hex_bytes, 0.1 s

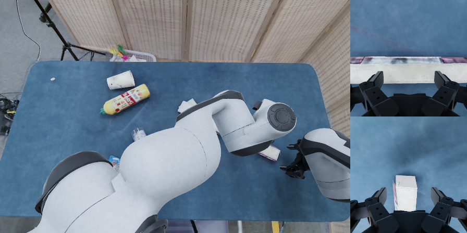R 417 802 156, -26 94 24, -46 10 -88, 75. L 282 783 243, 10 98 18, 88 -1 -47, 85. Camera 877, 0 93 37, 100 0 0

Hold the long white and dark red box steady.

8008008008008008001D5800800800800800800003
